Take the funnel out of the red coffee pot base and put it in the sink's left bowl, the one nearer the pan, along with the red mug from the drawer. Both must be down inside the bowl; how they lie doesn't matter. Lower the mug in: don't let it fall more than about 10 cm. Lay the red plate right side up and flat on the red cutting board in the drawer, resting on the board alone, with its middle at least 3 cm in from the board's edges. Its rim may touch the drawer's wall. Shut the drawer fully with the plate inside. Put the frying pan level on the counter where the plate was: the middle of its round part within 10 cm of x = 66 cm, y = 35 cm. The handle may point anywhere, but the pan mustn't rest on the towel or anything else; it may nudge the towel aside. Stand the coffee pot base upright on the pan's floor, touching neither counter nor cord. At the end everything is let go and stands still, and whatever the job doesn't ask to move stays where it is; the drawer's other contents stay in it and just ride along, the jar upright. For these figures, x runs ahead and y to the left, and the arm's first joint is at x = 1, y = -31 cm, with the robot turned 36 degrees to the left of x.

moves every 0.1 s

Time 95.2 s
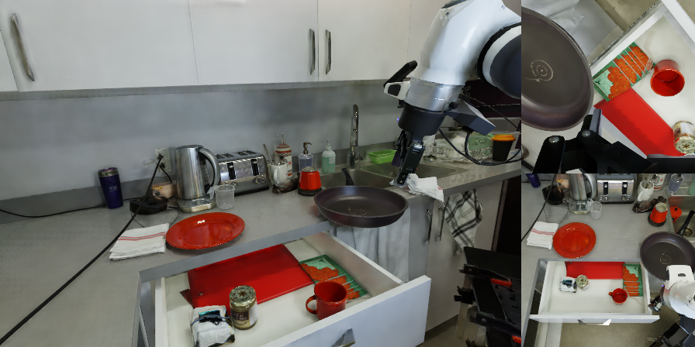C514 R577544394486594531462524411089e695455334

R492509499499501500495
R484519498497503499495
R470535496494505499488
R457548495492507498492
R446559495490509497484
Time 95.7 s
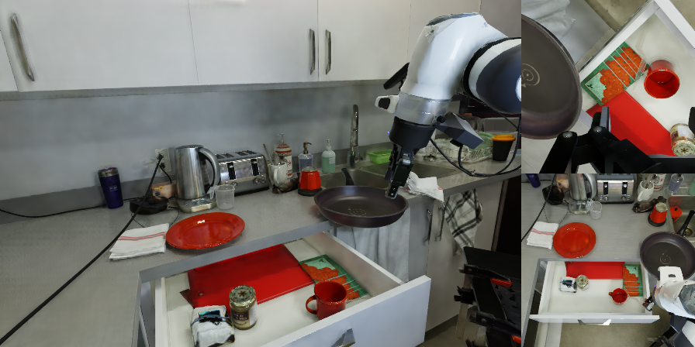C514 R572553392488595527459520411075e686452339

R439566495489510496490
R435570496488510496483
R433572496488510496491
R433573497488510497483
R433573496488511497491
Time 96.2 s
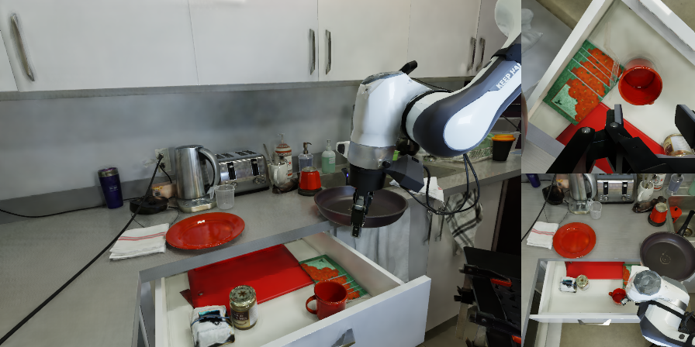C514 R552577389495599515450511414050e654450358

R438576496488510497484
R443579497489510497492
R455581499491508498493
R465583501492508499500
R477573502495506499500
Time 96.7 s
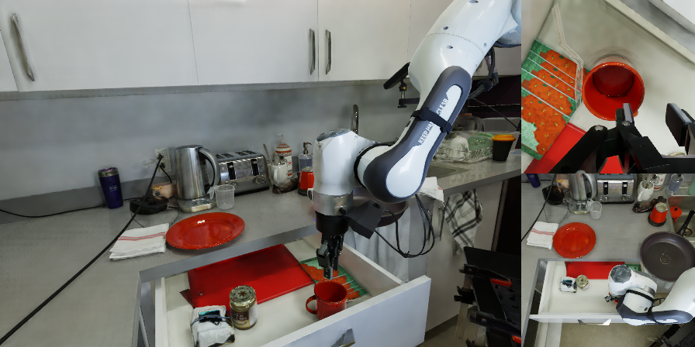C514 R538604388499600502442502418038e627462377

R484562501497505499500
R489541501499503500500
R491525501
R493511502
R495503503
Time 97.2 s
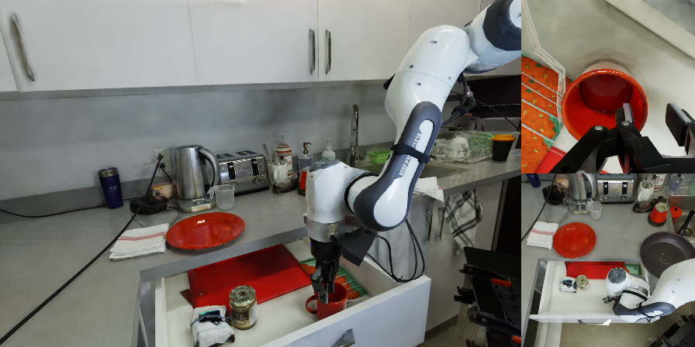C514 R535619387501600499440499420038e618472383

R496499503
R497499503
R498499502
hold
hold
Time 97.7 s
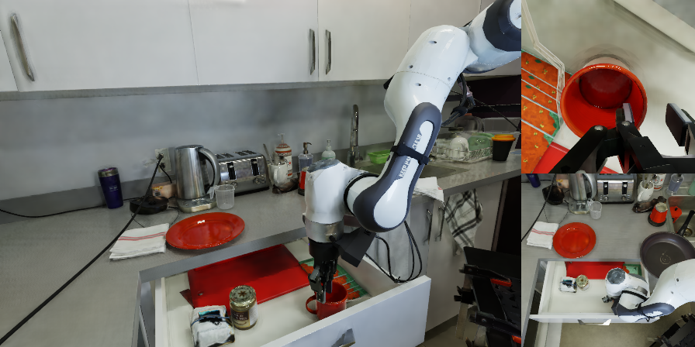C514 R534619388500600500440500420038e617472383

hold
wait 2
R501509500
R502519500
R502528500
R502535499
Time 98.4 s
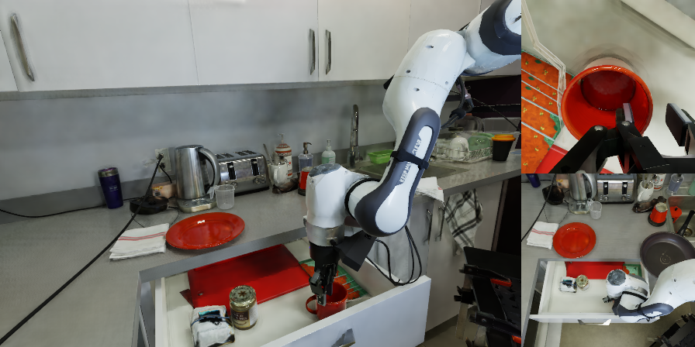C514 R535622388500600501440501420038e615474383

R501531498
R499524499
R497515499
R496508500
R497504500499500500462
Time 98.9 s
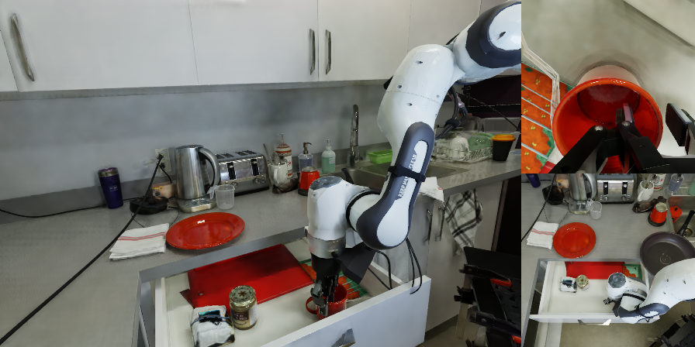C514 R535629388500600501440500420037e612478384

R497502499499500500462
R498503499499500500465
R499503499499500499476
R500503499499500499486
R500503498499500499493
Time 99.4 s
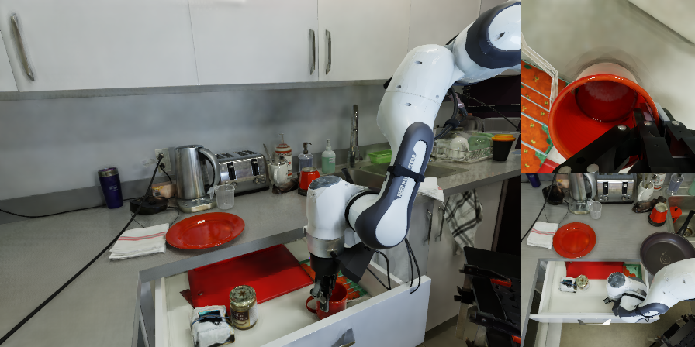C514 R535629388499600501440500420007e612478384

R501503498499500499493
R501503498499500499493
R501503498
R501503498
R501503498
R501503498
R502490498
R503476498
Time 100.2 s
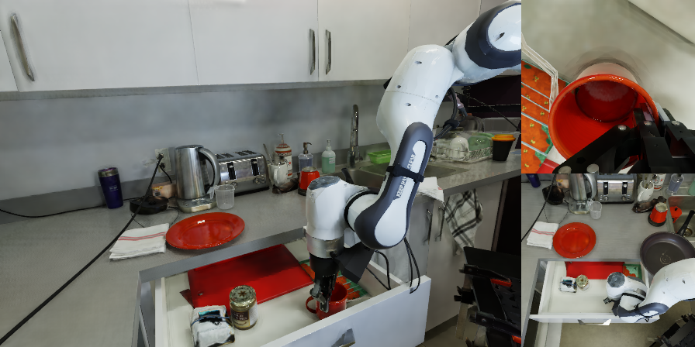C514 R534629388500600501440500420007e612477384

R505454497
R507433498
R509423501
R514422502
R518439501
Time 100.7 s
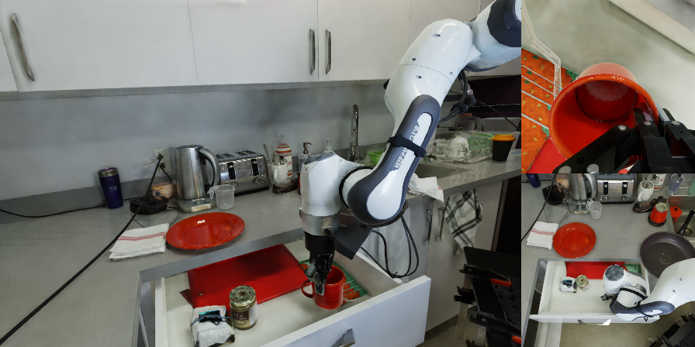C514 R532612387500600499439499421007e619470382

R520456500
R519473500
R517482500
R515486501
R514487501
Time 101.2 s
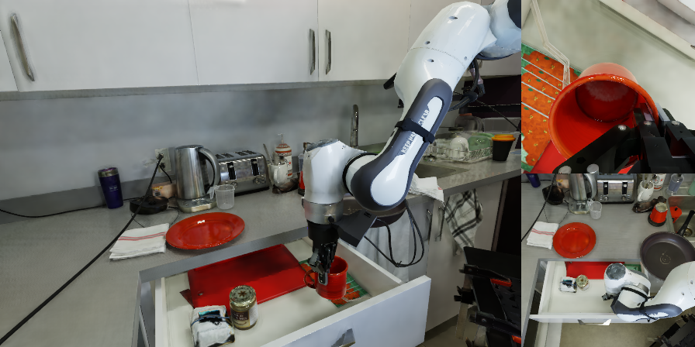C514 R534607387500600500439500421007e623466380

R512486501
R512486501
R510485502
R507487502
R504490502
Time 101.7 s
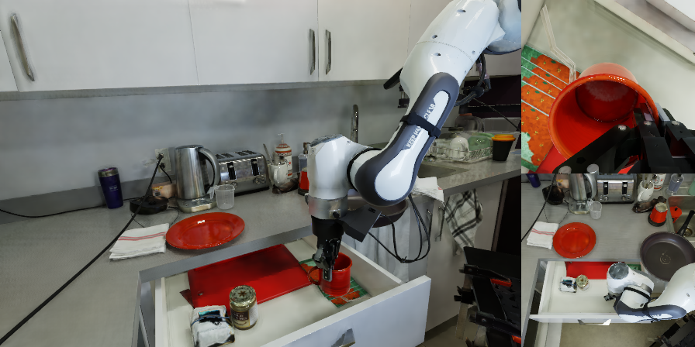C514 R537604387500600500440500420007e626464379

R501495500
hold
R498503500
R497504500
R497503500
R497503500
R497503500
R497503500
R497503501
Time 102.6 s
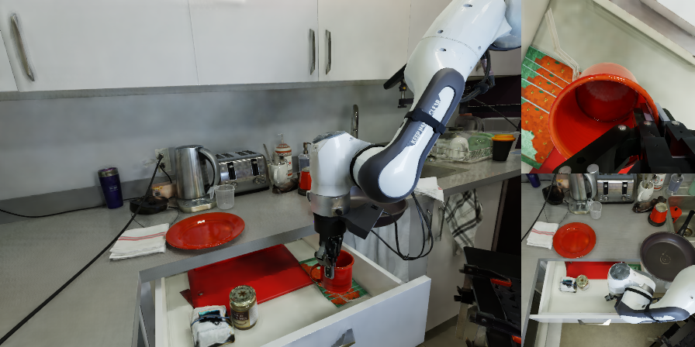C514 R538603387501600500440500420007e627462378

R496502501
R496501501
R496500501
R497500501
R498500501
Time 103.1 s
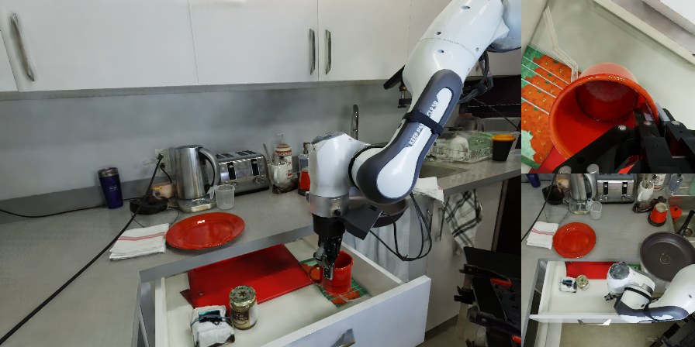C514 R537603387500600500440500420007e627463378

hold
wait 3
R505487503501501500493
R509474506502502501493
R518449511504504501493
R528427515505505501493
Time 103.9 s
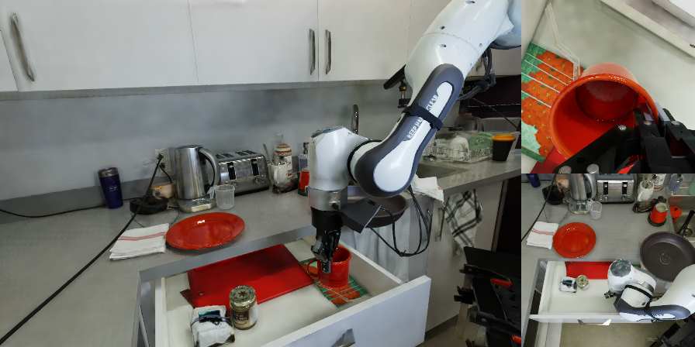C514 R536598390499600500437500422007e630461376

R541412521507507500493
R552405526508507500493
R562412536509508500493
R568422544510509501493
R572440557510510501493
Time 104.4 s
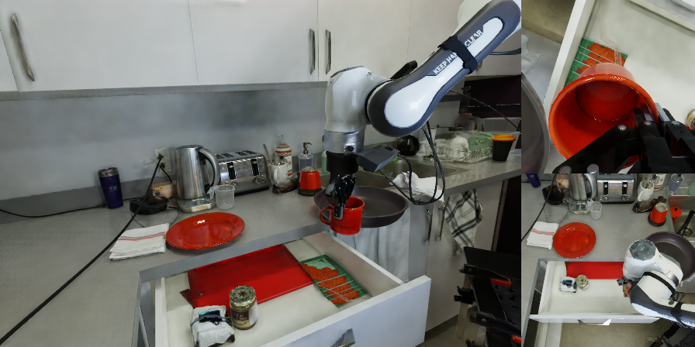C514 R549567403498600509429505430007e651450362

R574454565509510501493
R573471571508509501493
R571483574508509500493
R568491576508509500493
R565495578509508500493
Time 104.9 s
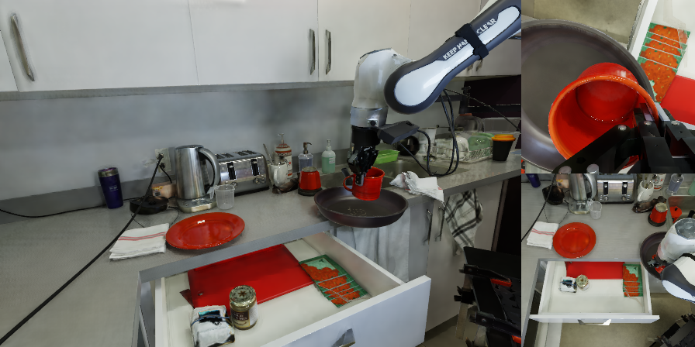C514 R573557431498599517420509441007e663448356

R562496579510507501493
R560496580510507501493
R559496579510507501493
R557496580510507501493
R555498581510507501493
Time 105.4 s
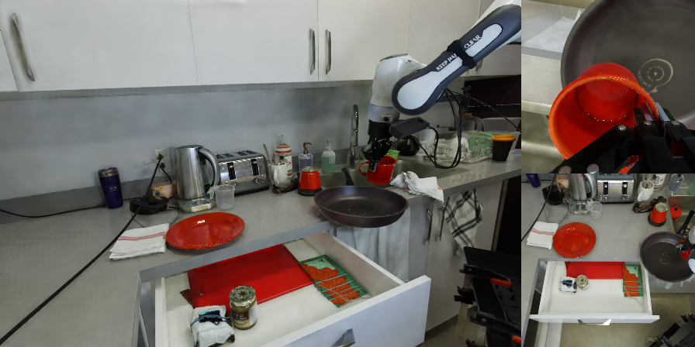C514 R596555462499596527413512452007e665448359

R553499583509507501493
R549500586509504499493
R545501589508501498493
R538505591508495495493
R532509594507490492493
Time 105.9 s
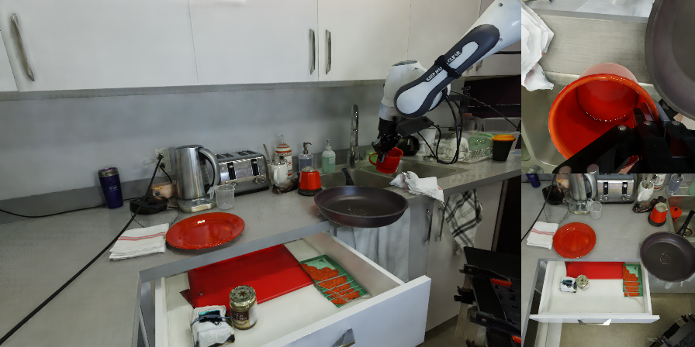C514 R615555491501594535411517458007e663450371

R523515596506481488493
R516519597506475486493
R510523598505469483493
R506526599505466481493
R505526600505464480493
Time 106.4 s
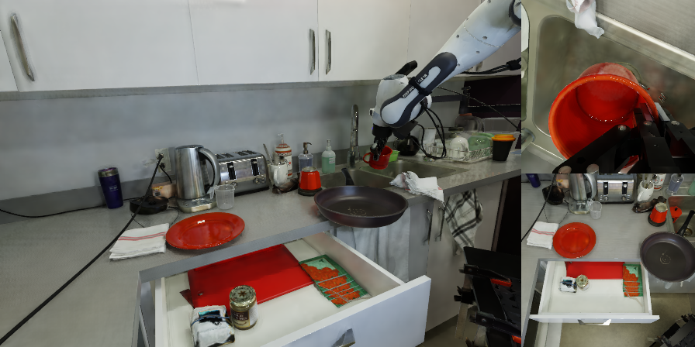C514 R623561522505591540432532434007e656459394

R504526601505463480493
R502533595504462482493
R500540590502462483493
R497553572499464488493
R495563558497467491493
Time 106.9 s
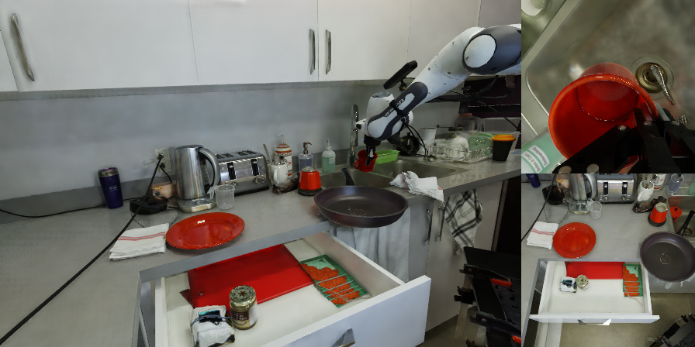C514 R625575550504590543476542413007e654477416

R493569540494471495493
R491570528493475498493
R490569520491477500493
R489567515490478501493
R489566514490479501493
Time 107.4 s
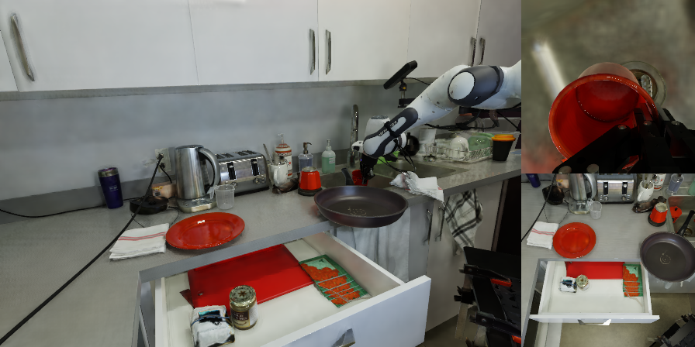C514 R625601557496595532506533406007e658498430

R489566514491479502493
R490563514492481502493
R491559513492483502493
R492543512494487502493
R493529511497491502493
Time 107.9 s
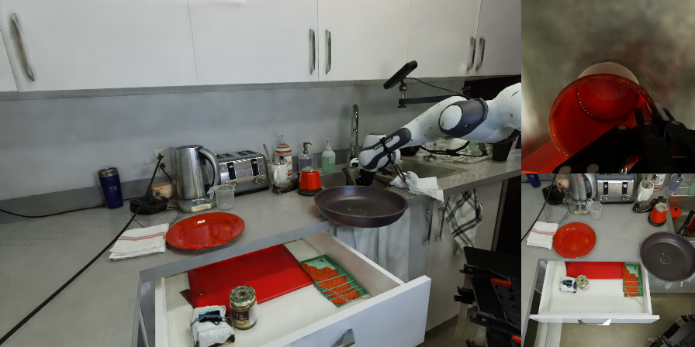C514 R623622558490598520526522406007e659520437

R494515510499495502493
R494505507
R493500504500499501535
R493499502500499501535
R493500500499499501533
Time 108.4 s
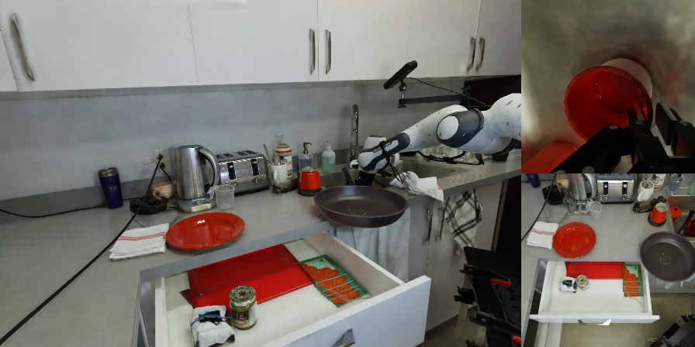C514 R623624561488597520528523407024e658527437

R494503498499499500523
R495504498499499500513
R497505498
R499503499
hold
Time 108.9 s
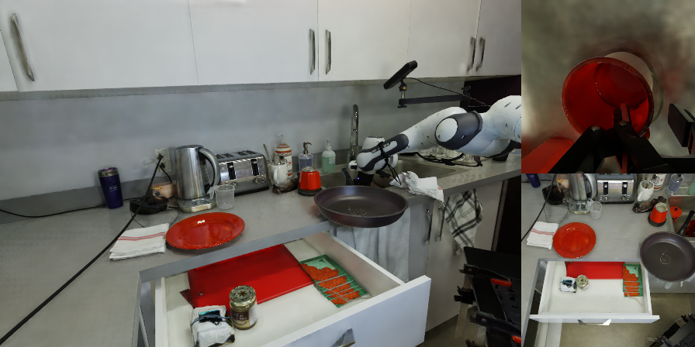C514 R621625560488597519529522407042e657529437

hold
hold
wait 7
R501487498502504500500
R502473496504509500500
R503451493508516500500
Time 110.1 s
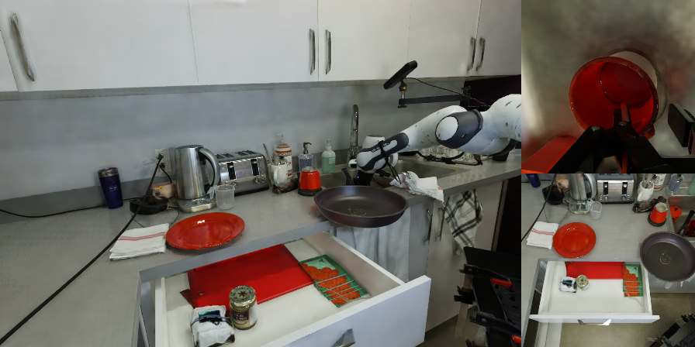C514 R621622562487597522526525407042e657525436

R506432488510522499500
R510420481511526498500
R512414475511529497500
R512414466512529497500
R511416459513529498500
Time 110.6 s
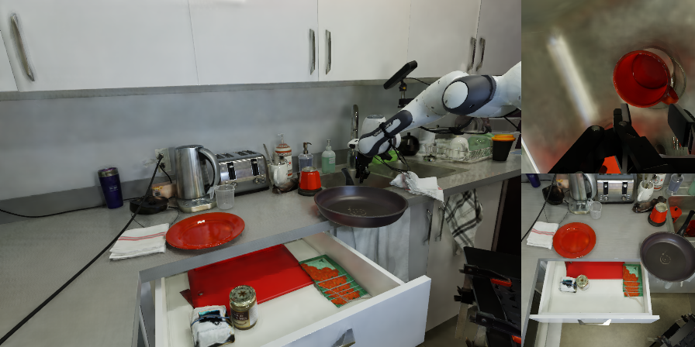C514 R621594562497592539497538408042e655498430

R507426441513524499500
R503434426514520500500
R498450407513514501500
R494463394511509502500
R489474384510505503500
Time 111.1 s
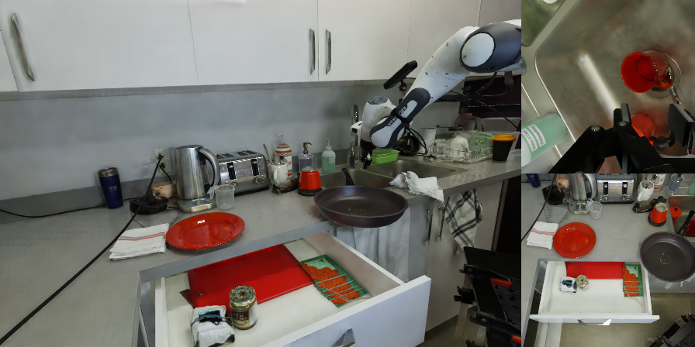C514 R620572543508584553481554418042e650471410

R485478381509502504500
R476481383509499504500
R469481385508496505500
R459483391508493505500
R453485396508491505500
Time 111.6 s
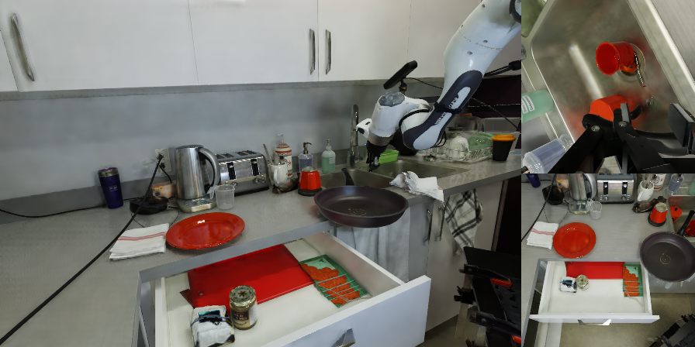C514 R610566507506577563483563425042e652455386

R448488404508489504500
R445489410509487503500
R440490416509486502500
R437491420509485501500
R436492423509484500500
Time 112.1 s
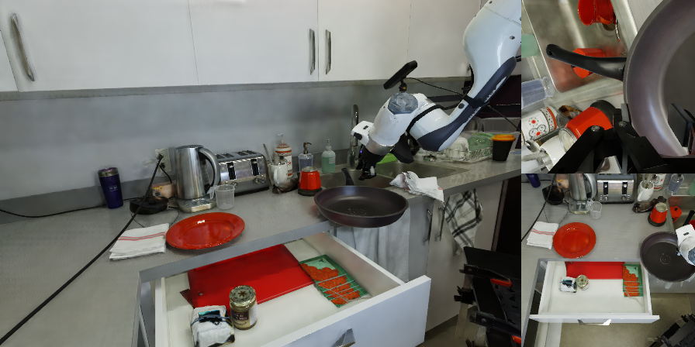C514 R587564477494571570494570429042e658450373

R436492425510484500500
R436492427510484500500
R436492428510484500500
R435493428510483501495
R435493429510483501495
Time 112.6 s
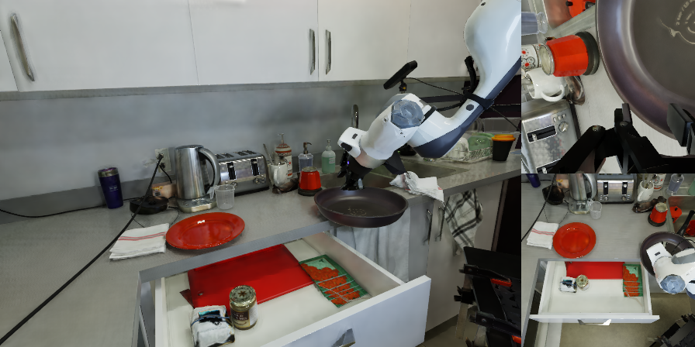C514 R562563451481564574510577436039e655450367

R433496431511483501500
R431499433511483501500
R424506439511484502500
R417511444510485503500
R411518451510486504500
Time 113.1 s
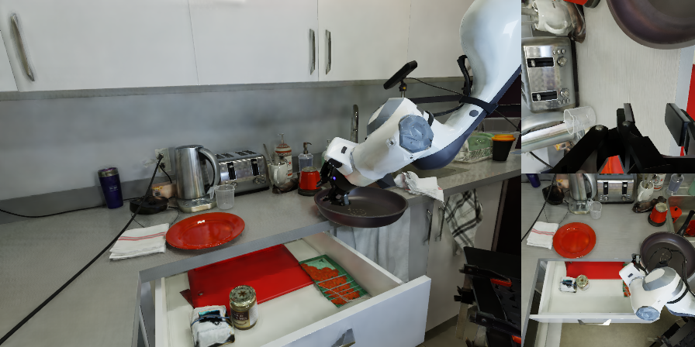C514 R539563428467555577521584450037e646452364

R406524456510487505500
R402532462510489506500
R400537466510490507500
R398542471510491508494
R397545475510491509494
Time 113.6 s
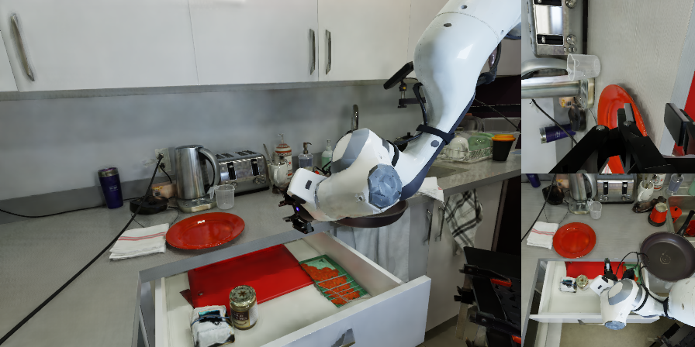C514 R509571416456542579523591464033e623463366

R398547477509492509500
R399547478509492509500
R410541480508493509500
R421535481507494508500
R441525485504495507500
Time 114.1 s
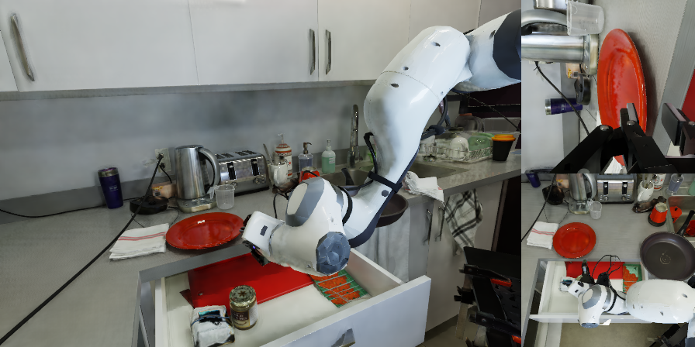C514 R481585411450531581519595476031e602484366

R457517488503495506500
R471508491502496504500
R481503492501496503500
R486501491501496503500
R489500491501496502500
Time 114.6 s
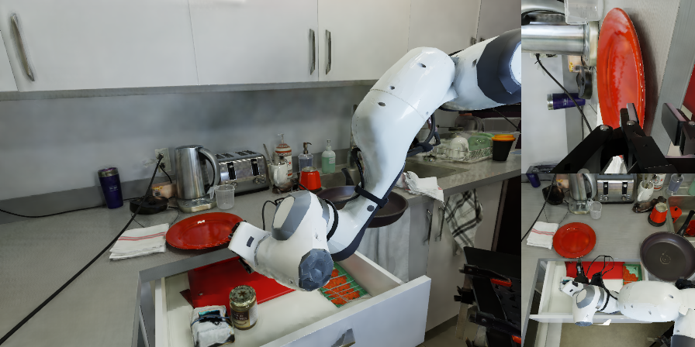C514 R474588410448528581516596477031e597491366

R491501490501496502500
R491502490501496502500
R493503491500496502500
R495503494
R497502497
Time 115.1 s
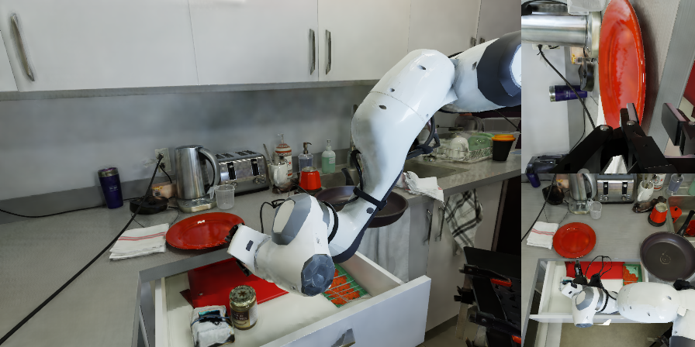C514 R472588408445526580516596479031e597492365

hold
hold
hold
hold
hold
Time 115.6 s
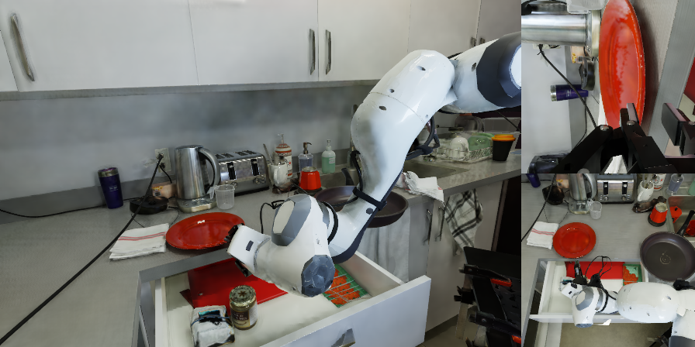C514 R472588408445526579515597478031e596493365

R494502510
R488502520
R483504527
R481506531
R481508529
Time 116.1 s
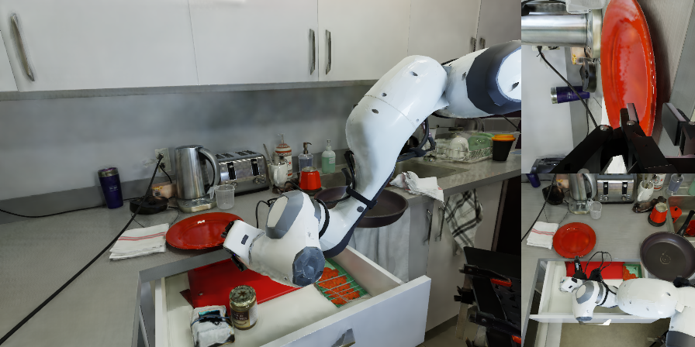C514 R468588414444526579513596477031e595495367

R481509525
R484507519502500497500
R487506514502500497500
R491504508502500497500
R494503504501500497500
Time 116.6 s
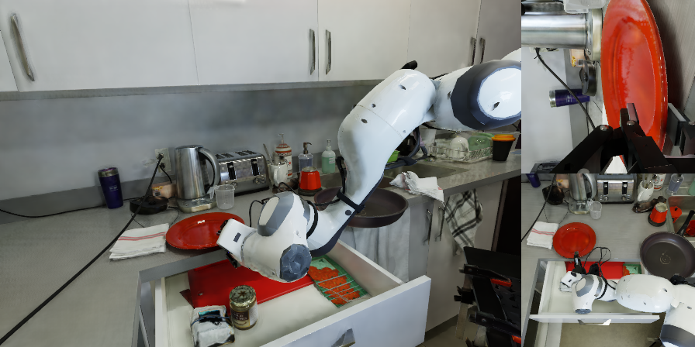C514 R464590420445526579513597478031e593501370

R496502503501500497500
R498502502501500497500
R499502502501500497500
R500502502501500497500
R500502502
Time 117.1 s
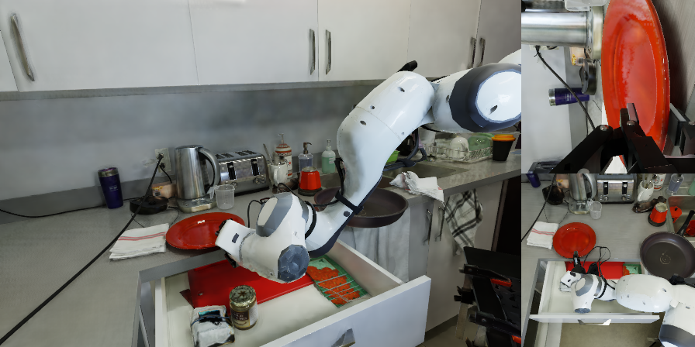C514 R463590420445526579514597479031e593502370

R501502502
R501501502
hold
hold
hold
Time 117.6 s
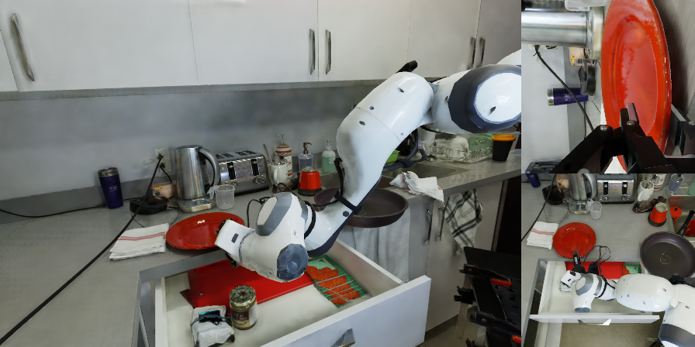C514 R463590421445526579516597479031e593502370

hold
hold
R500500499499500500469
R500500499499500500469
R500500499500500500472
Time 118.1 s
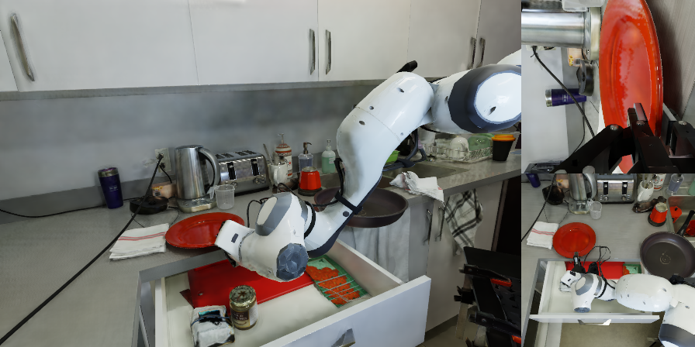C514 R463591421445527579516596478017e593502370

R500499500500500500483
R500498501500500500493
R500496501501500501494
R500495501501500501494
R499494501501500501494
R499494500
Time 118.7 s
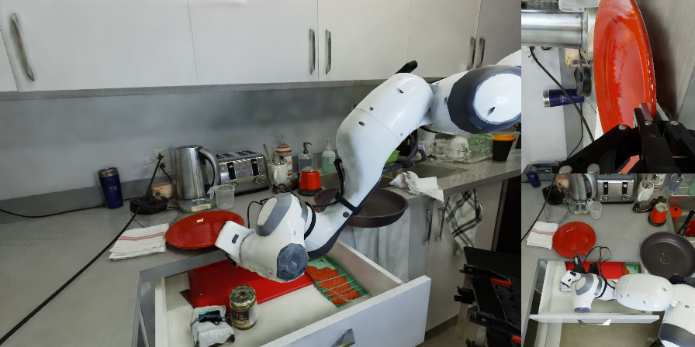C514 R463592421445528579516596477006e593503371

R499495500
R500496500
R501497500
R504485497
R507472494
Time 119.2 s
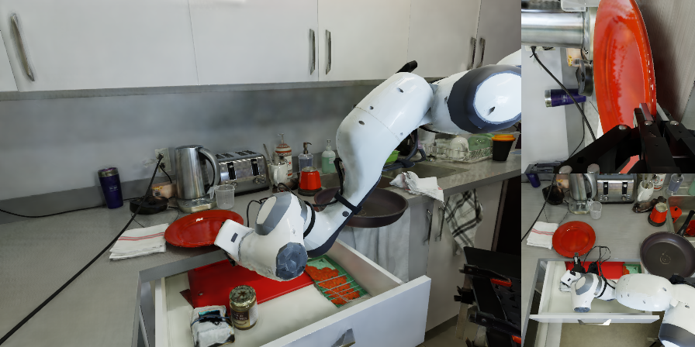C514 R463590421445527579515596477006e593501370

R515464485
R524461477
R527470478
R527479482
R524489489
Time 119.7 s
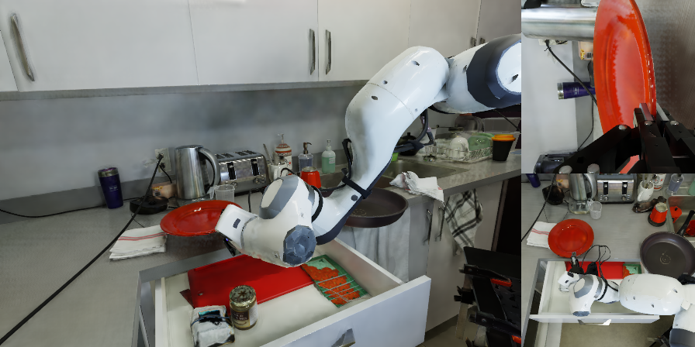C514 R465579415443526578515596478006e597492369

R519496495
R516499499
R513500500
R511499500
R510499500
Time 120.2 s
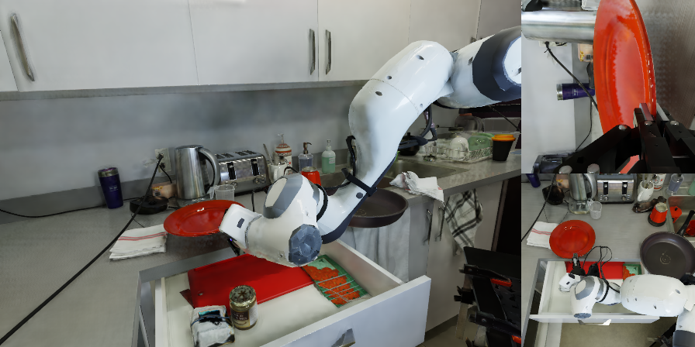C514 R468579414444527578516596478006e598490368

R508498499
R506498499
R503498499
hold
hold
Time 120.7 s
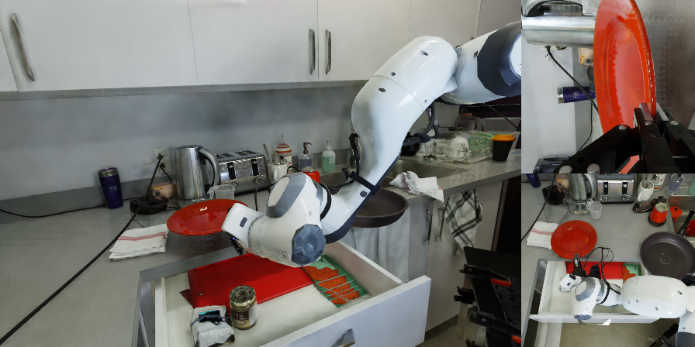C514 R470578413445527579516596478006e599489367

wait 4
R498501499
R498501499
hold
hold
hold
R508499490499500499494
R517497480499501499494
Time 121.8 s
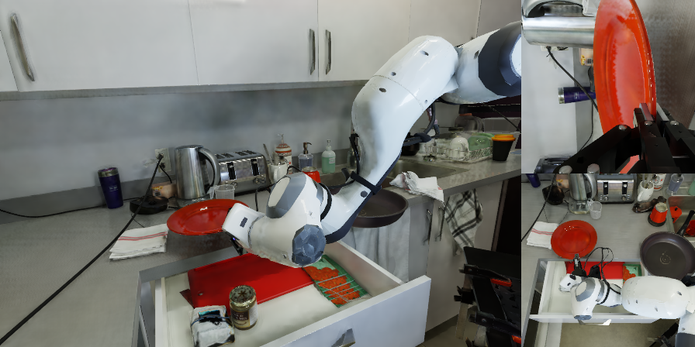C514 R470578413445527579515596478006e599488366

R533493463498502498494
R547488450497504498494
R558483440496504497494
R564480436496504497494
R568479437496504497494
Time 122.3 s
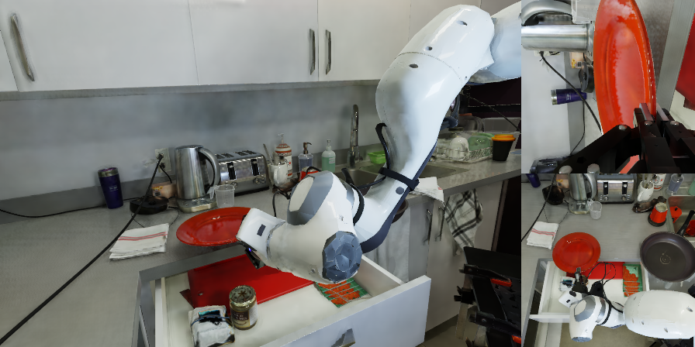C514 R484577394450533580517594472006e605478360

R570479440496504497494
R573483446493504495494
R576486450489503493494
R576495468482502489494
R574502483476501485494
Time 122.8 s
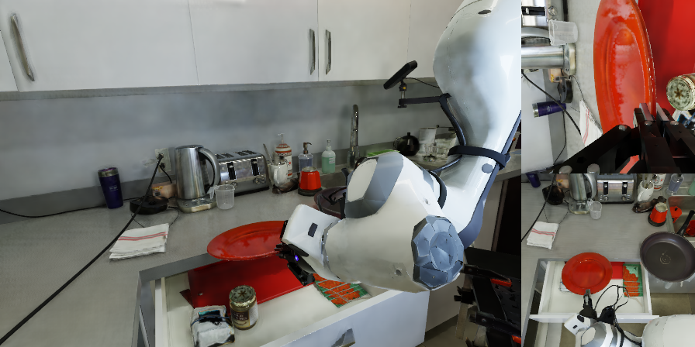C514 R506575375457545578520589460006e617466354

R566511502471499482494
R558516516469497482494
R538524532476496486494
R521532542483496491494
R501537547492496496494
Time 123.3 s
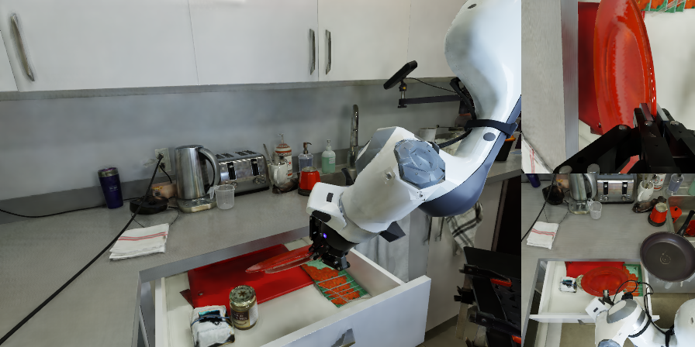C514 R526585384471575559534566433006e630458362

R486541546498495499494
R474543545503495501494
R465545544504495504494
R459546543505496505494
R456547542506496506494
